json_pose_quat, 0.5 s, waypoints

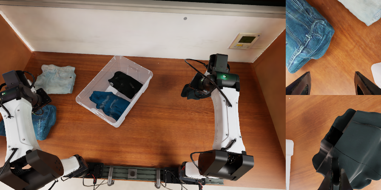R 380 -277 267, 45 2 -89, -40 -89 -22, 7. L 264 437 230, 29 29 -91, 72 -70 0, 50. Camera -1 -30 893, 45 1 -89, 5 -100 2
{"right": {"position": [0.380, -0.277, 0.267], "rotation": [0.063, -0.946, 0.227, -0.224], "gripper": 0.007}, "left": {"position": [0.264, 0.437, 0.230], "rotation": [0.078, -0.901, -0.380, -0.192], "gripper": 0.050}}

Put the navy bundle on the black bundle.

{"right": {"position": [0.430, -0.084, 0.288], "rotation": [0.134, -0.939, 0.102, -0.301], "gripper": 0.000}, "left": {"rotation": [0.078, -0.902, -0.379, -0.192]}}
